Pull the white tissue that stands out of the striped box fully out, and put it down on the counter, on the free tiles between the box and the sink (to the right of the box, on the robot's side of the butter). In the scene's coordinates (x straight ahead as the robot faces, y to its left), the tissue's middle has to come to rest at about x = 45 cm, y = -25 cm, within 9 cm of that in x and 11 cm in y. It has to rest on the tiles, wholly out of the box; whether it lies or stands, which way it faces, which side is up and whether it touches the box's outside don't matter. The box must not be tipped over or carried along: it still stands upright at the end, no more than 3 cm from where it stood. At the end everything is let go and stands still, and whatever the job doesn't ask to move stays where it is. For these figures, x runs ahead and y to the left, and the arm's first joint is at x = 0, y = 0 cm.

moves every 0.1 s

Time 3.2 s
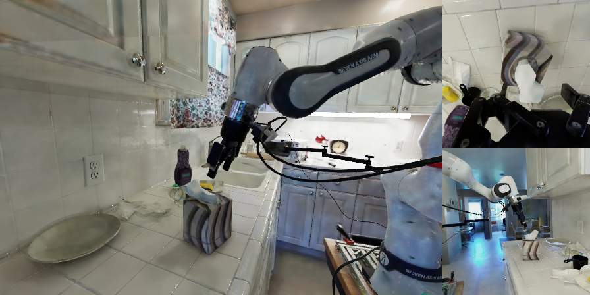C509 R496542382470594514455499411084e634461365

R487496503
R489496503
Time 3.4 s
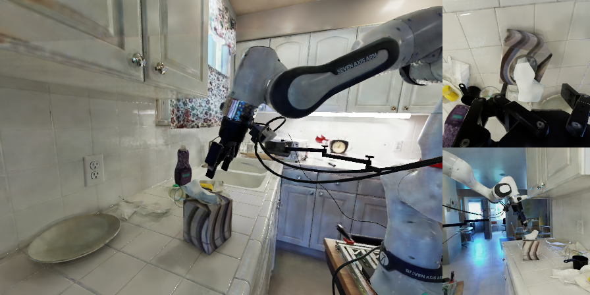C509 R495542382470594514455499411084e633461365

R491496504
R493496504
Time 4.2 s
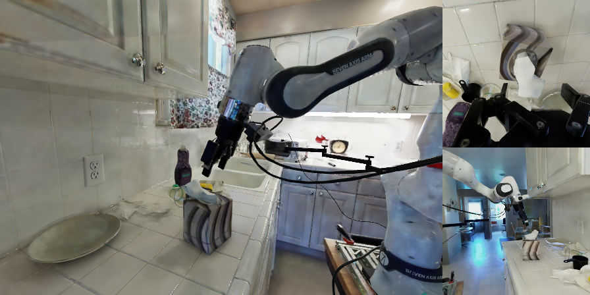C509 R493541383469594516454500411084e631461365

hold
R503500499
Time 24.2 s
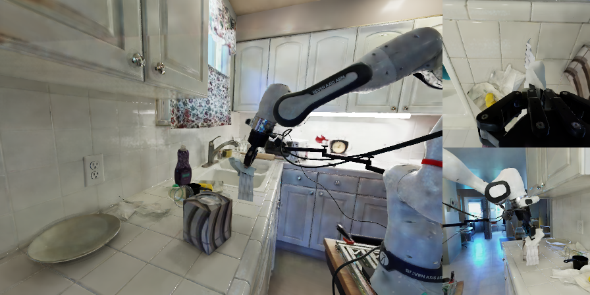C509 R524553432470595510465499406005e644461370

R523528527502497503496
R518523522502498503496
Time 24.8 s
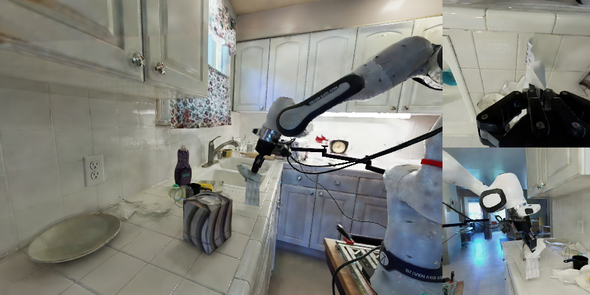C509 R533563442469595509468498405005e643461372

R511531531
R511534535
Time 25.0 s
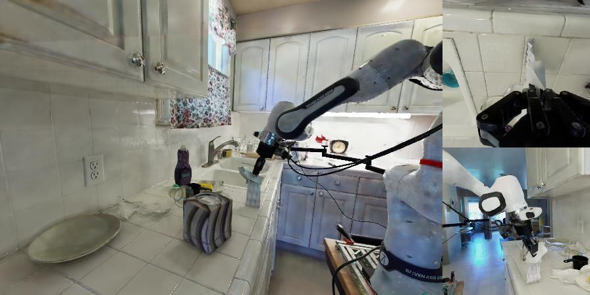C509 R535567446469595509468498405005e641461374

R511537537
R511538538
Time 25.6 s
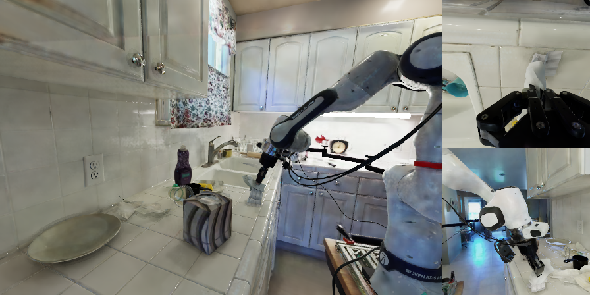C509 R541580458468594508468497405005e632461380

R500517525504500501496
R500516524504500500496
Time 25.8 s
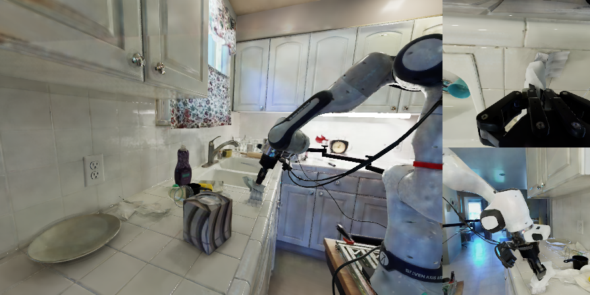C509 R542582461468594508468497405005e630462381

R499513520504500500496
R499511518503500500496
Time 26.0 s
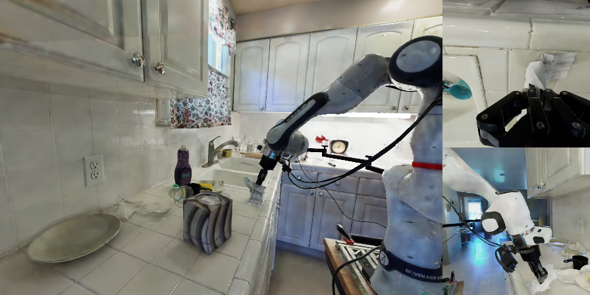C509 R542584462468594508468497405005e628462382

R499510516503500500496
R499509516503500500496
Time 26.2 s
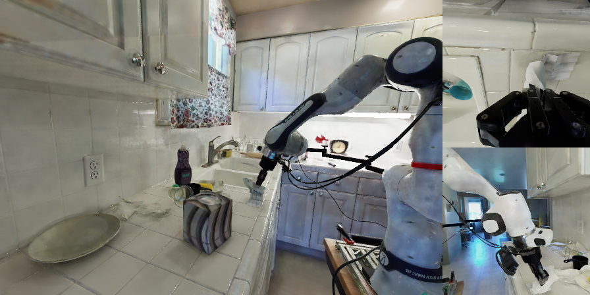C509 R542585463468594508468497405005e626462382

R500510516504500500496
R500510516504500500496
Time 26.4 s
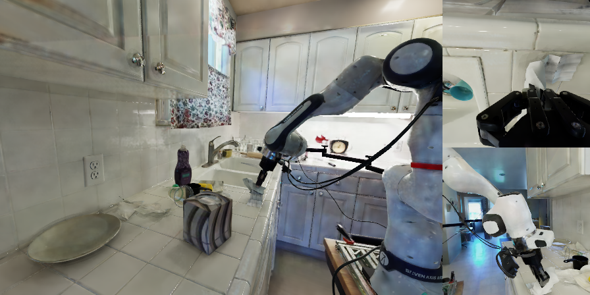C509 R543586464468594508468497405005e625462383

R500509516504500500496
R499507514504500500496
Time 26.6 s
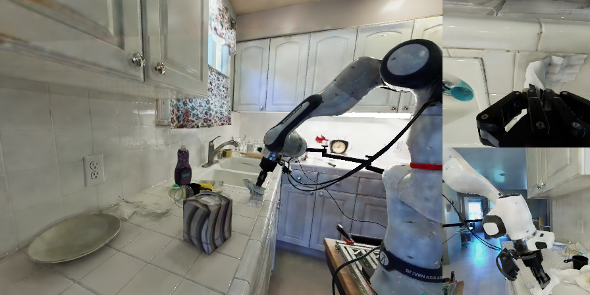C509 R543587465467594508468497405005e624463383

R499505512503500500496
R498504510503500500496
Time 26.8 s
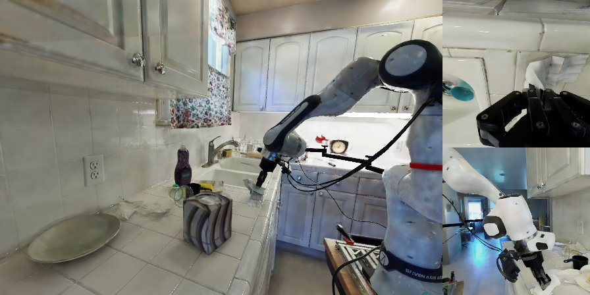C509 R543587466467594508468497405005e624463383

R499504509503500500496
R499504509503500500496
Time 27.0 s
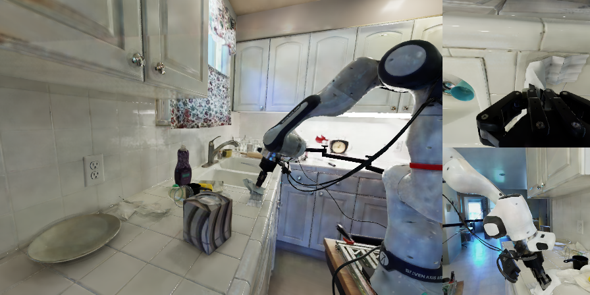C509 R543587466467594508469497405005e623463384

R499504509503500499496
R499503508503500499496
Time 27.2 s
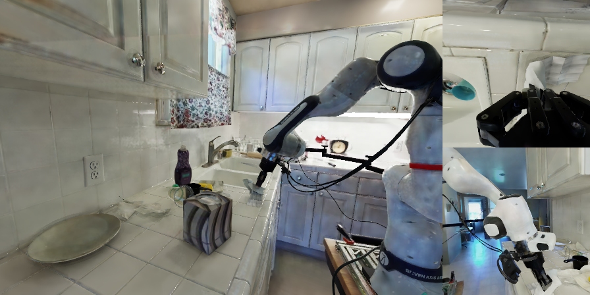C509 R543587467467594509469498405005e623463384

R499502505
R499501503
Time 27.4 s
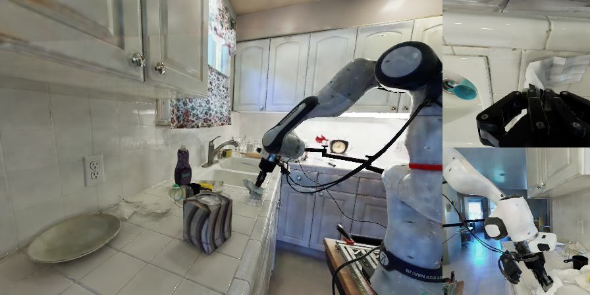C509 R542588468468594510468500405005e622463384

hold
hold
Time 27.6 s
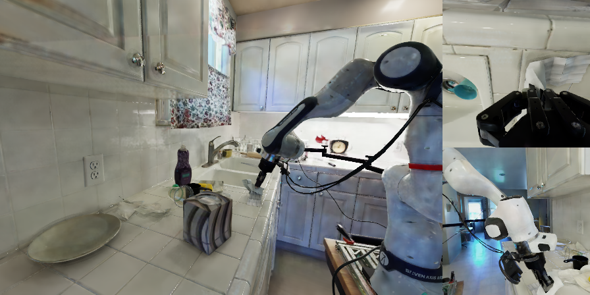C509 R542588468468594511469500405005e621463384

hold
hold
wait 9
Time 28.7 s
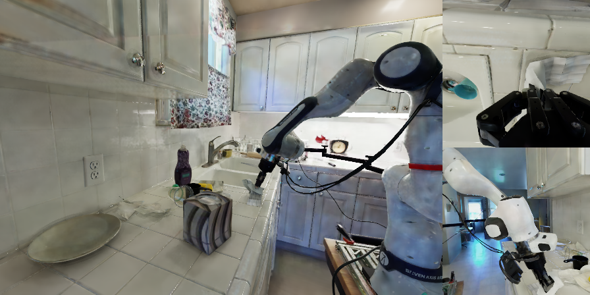C509 R542588468468594511469500405005e621463384

hold
hold
hold
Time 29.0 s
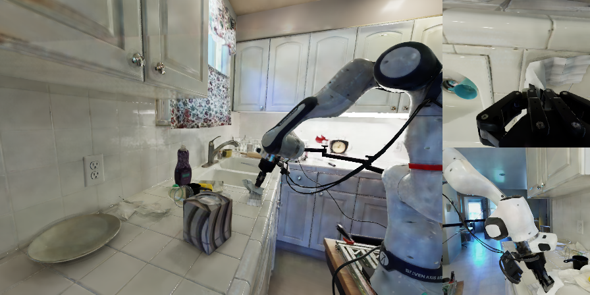C509 R542588468468594511469500405005e621463384

R501500499500501501540
R501500499500501501540
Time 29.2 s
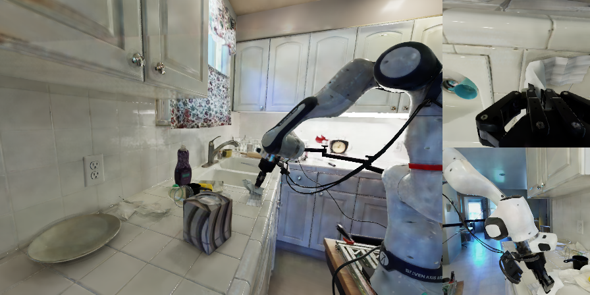C509 R542588468468594511469501405011e621463384

R501500499500501501540
R501500498500501500535
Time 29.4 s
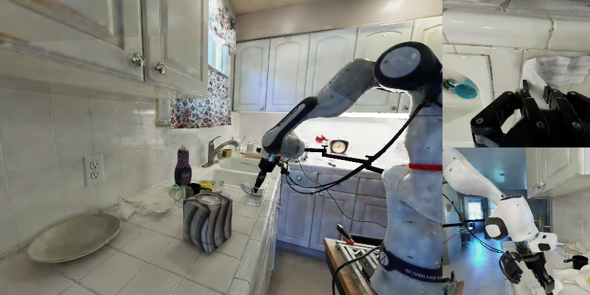C509 R542588468468594511469501405028e621463384

R500500498500500500527
R501500498500500500518
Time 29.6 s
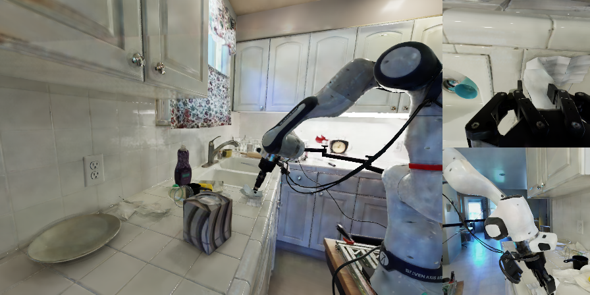C509 R542588468468594511469500405044e622463384

R501501498500500500510
hold
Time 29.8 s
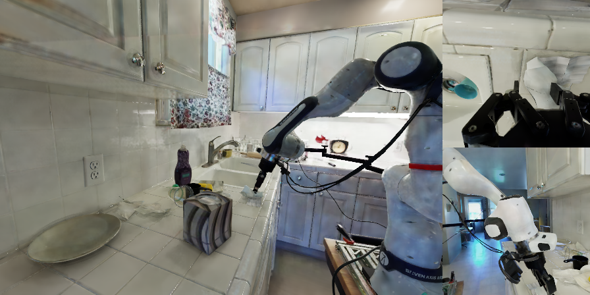C509 R542588468468594511469500405050e622463384

hold
hold
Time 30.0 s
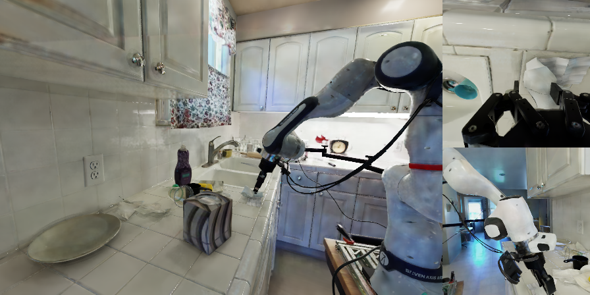C509 R543588468468594511469500405050e622463384

hold
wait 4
R500489500500500500534
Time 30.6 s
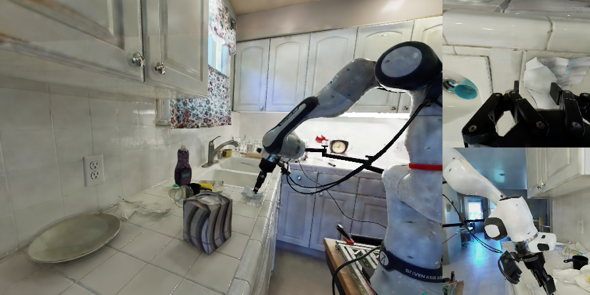C509 R543588468468594511469501405052e622463384

R502478499500500500534
R505459499499501500531
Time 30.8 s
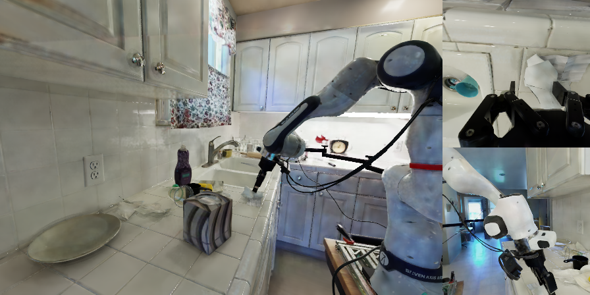C509 R542585468468594513469502405066e624463383

R509444497498501501523
R512436496497501501514
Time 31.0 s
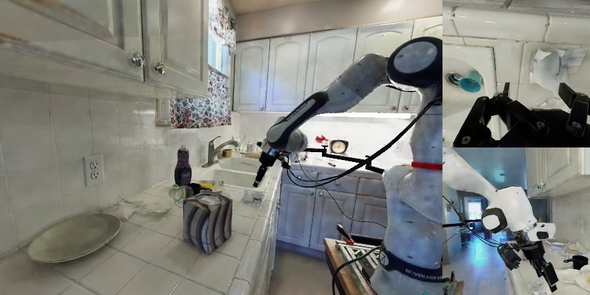C509 R543578468468594513469503405081e630462381

R513432496497500500506
R512443496497500500500
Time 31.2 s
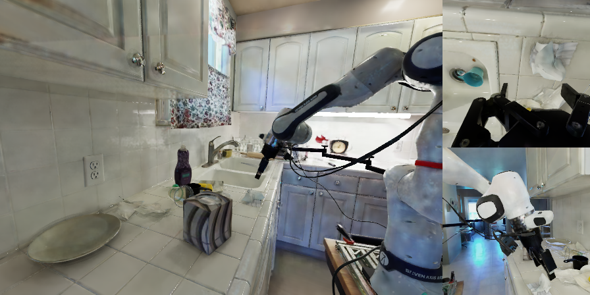C509 R544568468466593513469502405084e637461379

R510456496497500499500
R507475498497501498500
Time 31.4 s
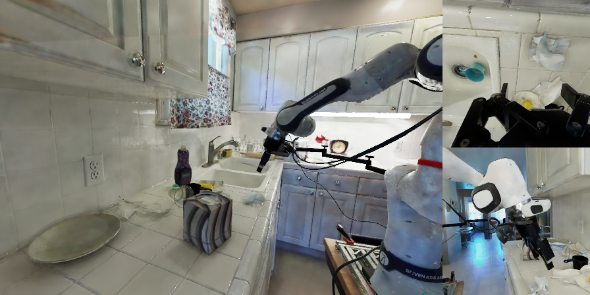C509 R545561467465593513469501405084e642461376

R505489499497501497500
R503498501498501496500
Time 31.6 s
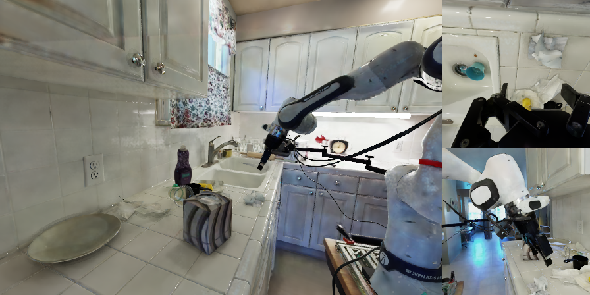C509 R546559467464593513469501405084e644461375

R502501502498501496500
R502501502498500496500
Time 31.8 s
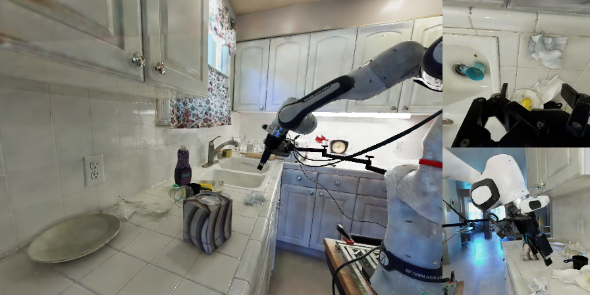C509 R546559467465593512469501405084e644461375

R503501502498500496500
R502501504498500497500
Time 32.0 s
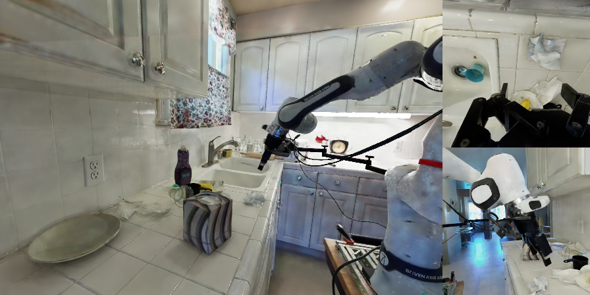C509 R546559466466593512469501405084e644461375

R500501504
R499501504
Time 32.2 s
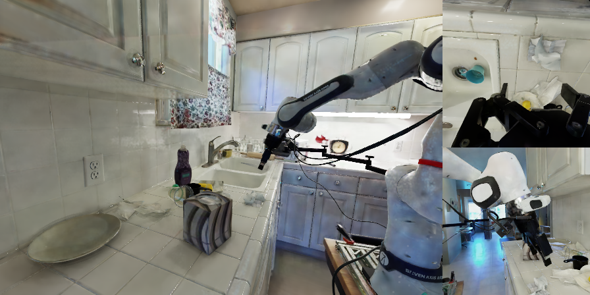C509 R547559467467594511469500405084e643461376

R498502503
R499501501
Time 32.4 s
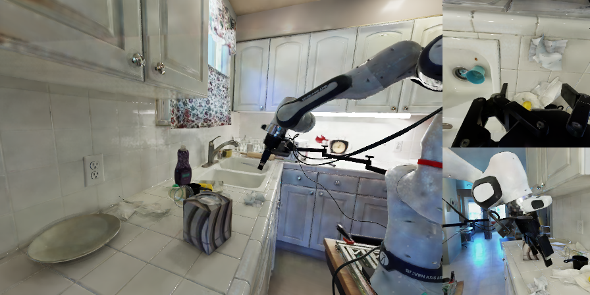C509 R546559467468594511469500405084e642461376

hold
hold
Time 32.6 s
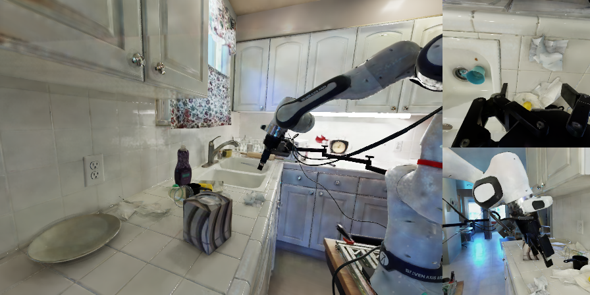C509 R546559468468594511469500405084e642461376

hold
hold
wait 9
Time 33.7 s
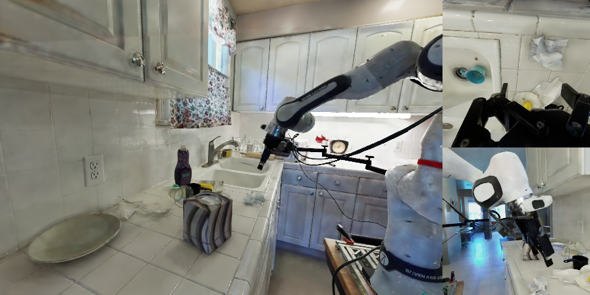C509 R546559468468594511469500405084e642461376

hold
hold
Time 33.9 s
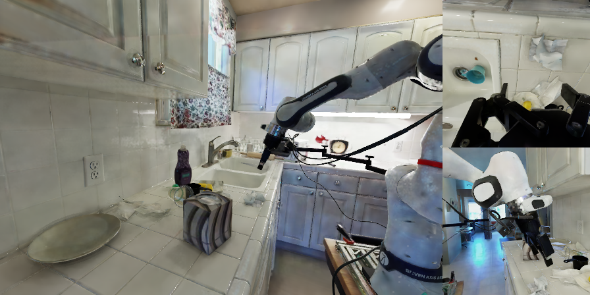C509 R546559468468594511469500405084e642461376

hold
hold
